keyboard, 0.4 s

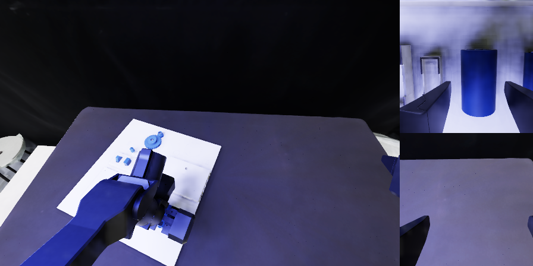R 360 270 147, 8 64 76, 99 0 -10, 86. L -109 500 123, 7 98 17, 93 0 -38, 46. Camera 543, -1 78 63, 100 2 0

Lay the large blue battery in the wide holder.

L> d1 f7 w1
